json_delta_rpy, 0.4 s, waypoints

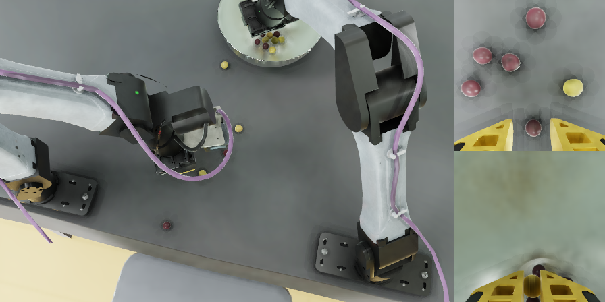R 427 -16 46, 33 21 -92, 55 -83 0, 7. L 117 62 33, 12 -24 -96, -90 -43 0, 24. Camera -157 -78 858, 34 7 -94, 23 -97 0

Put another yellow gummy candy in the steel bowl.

{"right": {"position": {"x": -1.1, "y": -1.4, "z": -0.7}, "rotation": {"roll": -0.3, "pitch": 0.4, "yaw": -0.1}, "grip": 0.03}, "left": {"position": {"x": -0.1, "y": -1.8, "z": 3.0}, "rotation": {"roll": -1.1, "pitch": 0.0, "yaw": -0.5}}}
